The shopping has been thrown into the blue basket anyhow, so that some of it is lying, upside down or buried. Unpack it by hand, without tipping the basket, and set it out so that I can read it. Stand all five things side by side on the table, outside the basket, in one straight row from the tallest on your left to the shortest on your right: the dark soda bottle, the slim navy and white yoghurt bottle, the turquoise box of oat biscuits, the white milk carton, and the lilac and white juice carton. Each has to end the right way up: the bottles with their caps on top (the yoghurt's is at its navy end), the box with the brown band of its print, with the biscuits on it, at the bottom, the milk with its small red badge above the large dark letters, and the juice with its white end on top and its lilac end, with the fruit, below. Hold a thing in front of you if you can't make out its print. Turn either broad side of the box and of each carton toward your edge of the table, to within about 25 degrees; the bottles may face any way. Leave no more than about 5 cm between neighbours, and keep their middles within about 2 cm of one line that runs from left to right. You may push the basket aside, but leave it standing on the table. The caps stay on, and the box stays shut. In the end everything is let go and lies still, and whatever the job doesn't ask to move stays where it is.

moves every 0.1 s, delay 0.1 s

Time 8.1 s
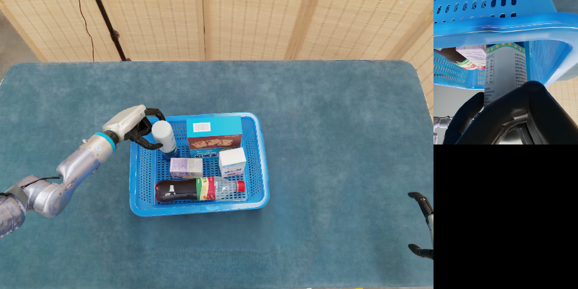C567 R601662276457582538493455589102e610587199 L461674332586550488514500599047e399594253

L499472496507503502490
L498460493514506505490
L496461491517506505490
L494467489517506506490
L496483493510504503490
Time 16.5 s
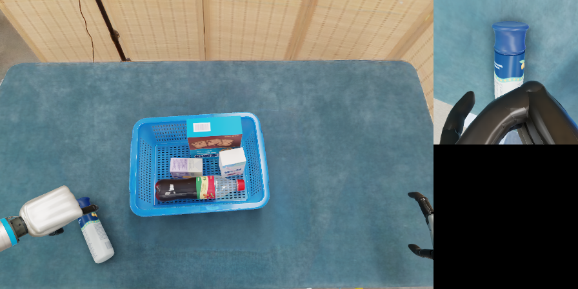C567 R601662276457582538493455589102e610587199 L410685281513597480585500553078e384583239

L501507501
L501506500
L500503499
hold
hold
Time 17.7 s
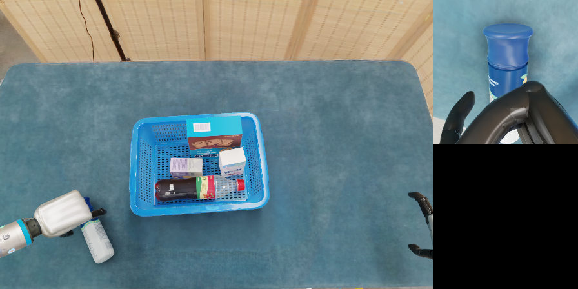C567 R601662276457582538493455589102e610587199 L411697280514597478585500552079e385595240

L500512501500499500480
L500510501500499500480
L500505501500499500460
L500502501501499500460
L499500502501500500460
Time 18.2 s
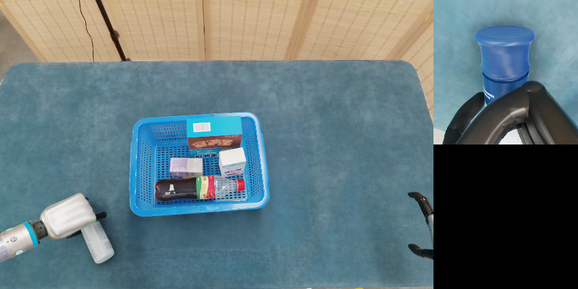C567 R601662276457582538493455589102e610587199 L411701280514597478585500553047e385600239

L500500501500500500460
L500500501500500500460
L500496501
L500493501
L506481499505502500490
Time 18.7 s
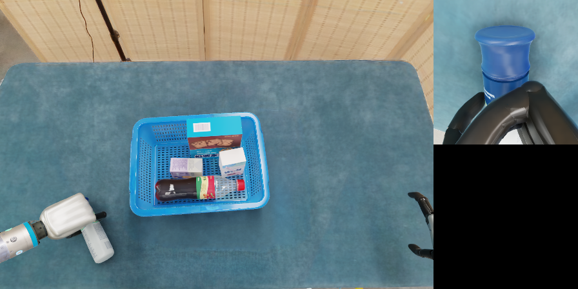C567 R601662276457582538493455589102e610587199 L411701280514597478585500553046e385599239

L511471497511504500490
L510479499507502499490
L503492501
L499498502
L500498503
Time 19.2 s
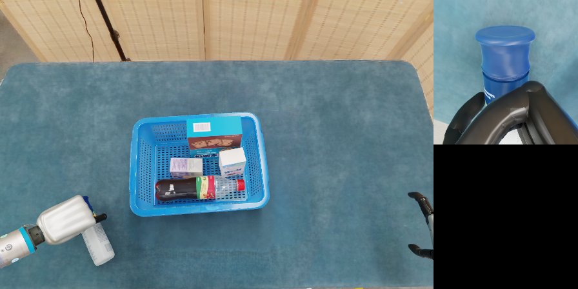C567 R601662276457582538493455589102e610587199 L414694279513598486587496549046e383593238

L500498503
L500498502
L500498502
L500498502
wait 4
L502499499502500500490
L503498499503501500490
L512494495509503500490
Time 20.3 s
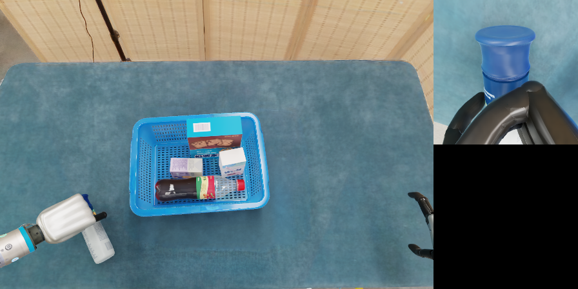C567 R601662276457582538493455589102e610587199 L414693280512599488587495549046e383593237

L520490492516506501490
L526488488517506499490
L525489489517506500490
L527489487517506501490
L528489487517505502490
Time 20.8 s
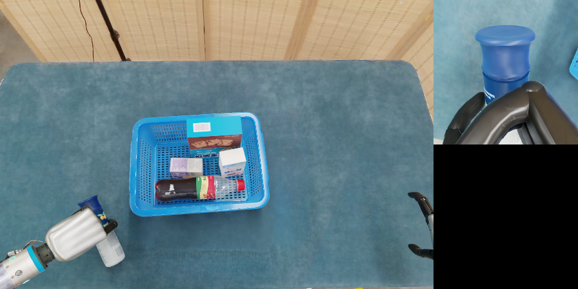C567 R601662276457582538493455589102e610587199 L424688277509598518592485536046e380596232

L528489486517505501490
L529489486517505501490
L529490486517505502490
L529490486517504503490
L529491486518504503490
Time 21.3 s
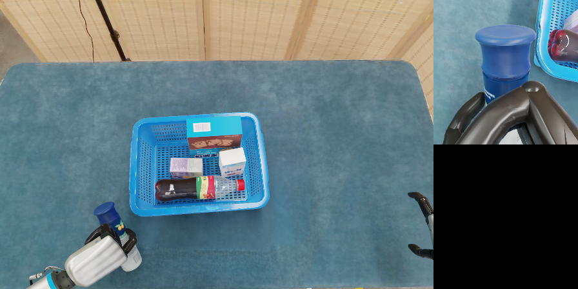C567 R601662276457582538493455589102e610587199 L437682272505587549596482522046e378604226

L529493485517504503490
L529494485517504504490
L529495486517503505490
L529496486518503505490
L528497486518503505490
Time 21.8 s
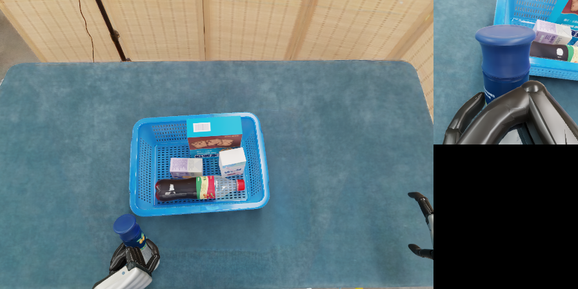C567 R601662276457582538493455589102e610587199 L451678266501566575599486510046e380616219

L528496487517503505490
L527496487517503505490
L525497488518502506490
L523498488517502506490
L516498492510501503490
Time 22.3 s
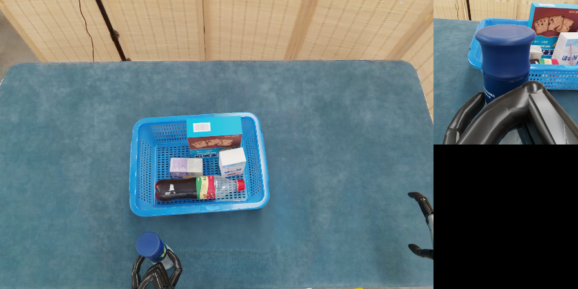C567 R601662276457582538493455589102e610587199 L463676260498537593600496503046e386628212

L511505494506501502490
L509510496506501503490
L508509495505501502490
L505505497503500500490
L503505498
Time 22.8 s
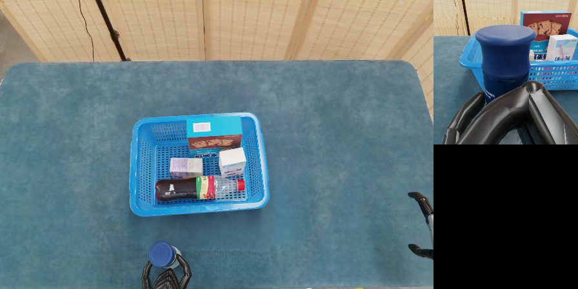C567 R601662276457582538493455589102e610587199 L467680259497527596600501502046e391634210

L503506498
L503504498
L503504498
L503505498
L503504497
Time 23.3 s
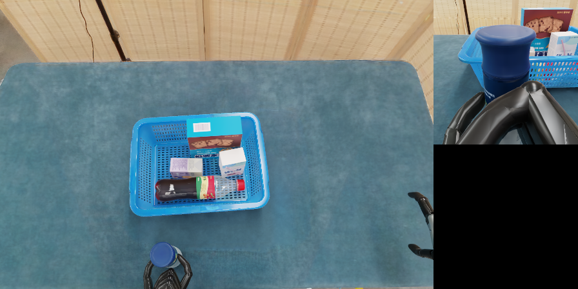C567 R601662276457582538493455589102e610587199 L467683259497526596600501503046e393637209

L503501497
L503500497
L503499497
L503499497
L503499497
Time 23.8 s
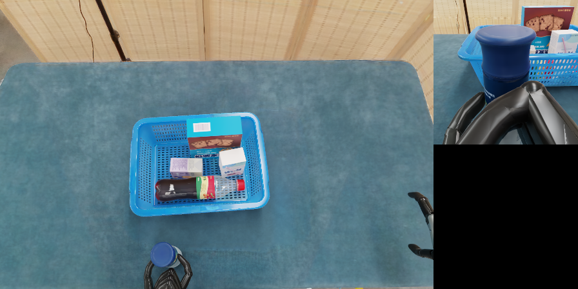C567 R601662276457582538493455589102e610587199 L467684259497526596600501503046e394638209

L503499497
L503499498
L502499499
hold
hold
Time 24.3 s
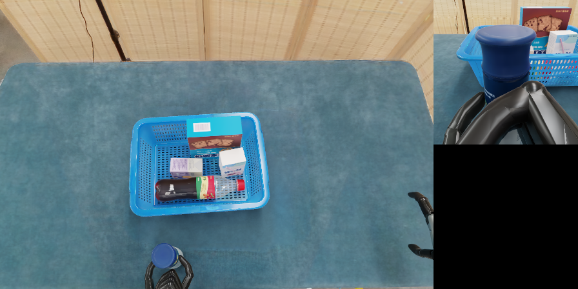C567 R601662276457582538493455589102e610587199 L467683258498526597600500502046e394638209

hold
R497497502 L500500499500501500540
R494494504 L500500499500500500540
R483491511 L500500500500500500526
R475490517499500499500 L499501500500500500507
R469493520 L499493496
R469496520498500500500 L500484492
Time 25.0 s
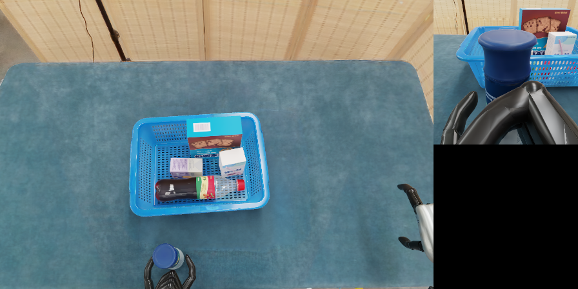C567 R595659280459583538492455589102e610585201 L468683258498526597600500502072e395638209

R471499517 L496477487497500497500
R474499516498500501500 L493473483495501493500
R479500513 L492474483495501492500
R475499516498500501500 L487475486494499488505
R471500518 L481475488492498484505
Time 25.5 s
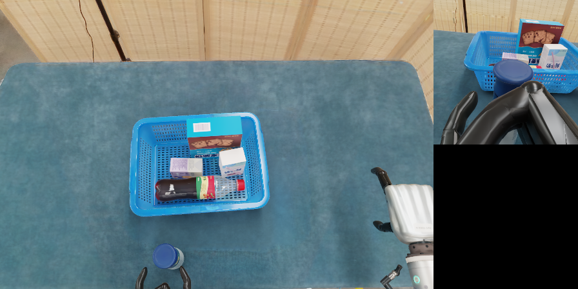C567 R581658289460585535492459591102e609588209 L466670251502531595599489502072e387631207

R466499520498499501500 L474479498491496483510
R467499520497499501500 L469485507490493485510
R467498520497499501495 L466491514490491487509
R466498519497500500495 L467495516490491487506
R466498519497500500500 L467498518490490488500
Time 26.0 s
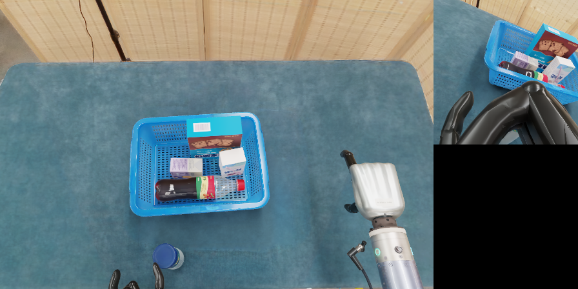C567 R566658298462587530491464593101e605592221 L452662252504547588591463516082e383626204

R466498519497500501500 L467498519491490488500
R467498519497500500500 L470499517491490487500
R466497519497499500500 L474500515491491487500
R466497519497499500494 L478500511493493490500
R467497519496500499494 L479499509494493492500
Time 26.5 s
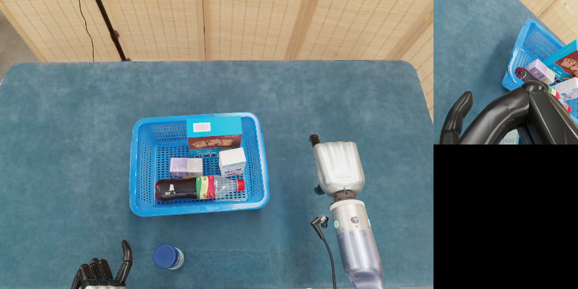C567 R550658308463589525490469595098e596596237 L439662260504561579577447537083e381624203

R467497518496500499500 L483498507496495494500
R466497518496500499500 L485497505498497497500
R466497518496501499500 L486497503
R466496518496500499500 L488497503
R466496517496500499500 L493498502
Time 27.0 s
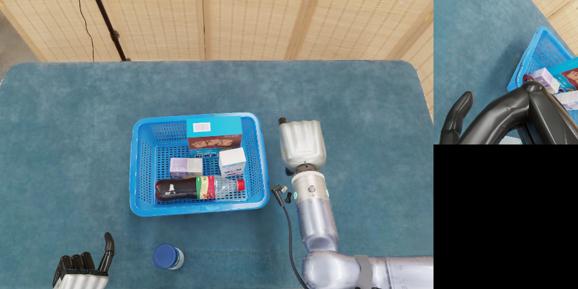C567 R534657317466592519490477597093e581595250 L432661262505565576570444544083e379621202

R466497517495500499500 L496499501
R465497516495500499500 L498500501
R465496516495500499500 L498500501
R464496515495500499500
R464495515495501499500
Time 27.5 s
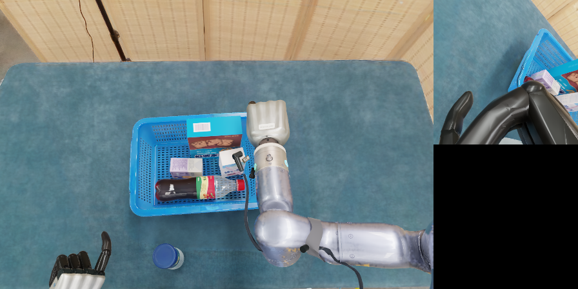C567 R518655326470595511490485598093e565592258 L430661263505565576570444544083e379620202

R465495515494501499500
R465495515494500499500
R477497508497500500500
R480498506497500500500
R482500508496501499500
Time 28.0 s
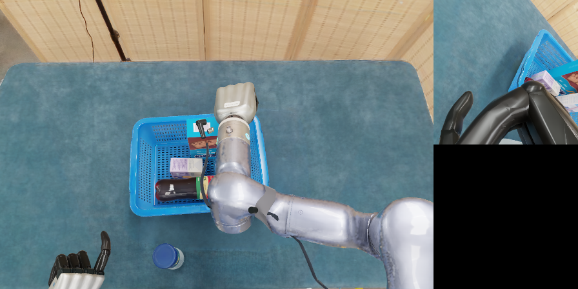C567 R504653333473596504491494599093e549590261 L430661263504565576570444544083e379620202

R482498506
R485503503497500500500
R488505504497500499500
R487504503498500500500
R491505502
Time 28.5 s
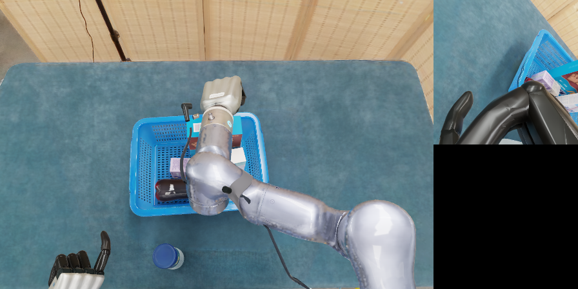C567 R498654336475597499492499600093e540590261 L430661263504565576570444544083e379620202

R495507501
R496508500499500500500
R497506500
R498506500
R498507500
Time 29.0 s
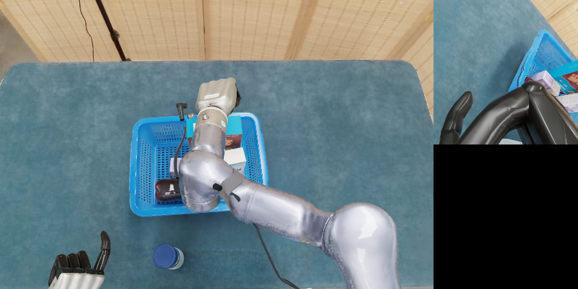C567 R496656336474597498493500600093e536592261 L430661263504565576570444544083e379620202

R499507500
R499504500
hold
hold
hold
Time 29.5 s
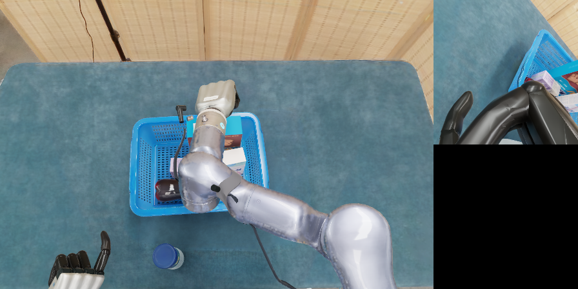C567 R495658336474597498493500600093e536593260 L430661263504565576570444544083e379620202

hold
R499508500
R499516501
R498520500
R499520500
R499517499
R500515499
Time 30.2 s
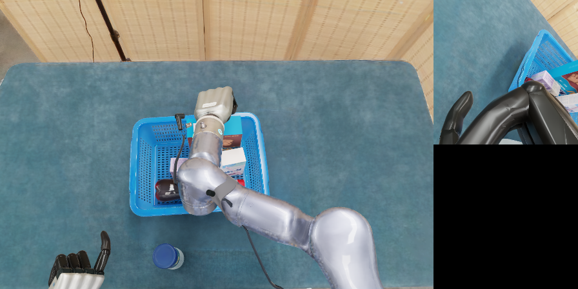C567 R494666337474597498492500600093e534598260 L430661263504565576570444544083e379620202

R500512500500501500476
R500511500500501500476
R499506500500500500460
R499502500500500500460
R500500500500500500460
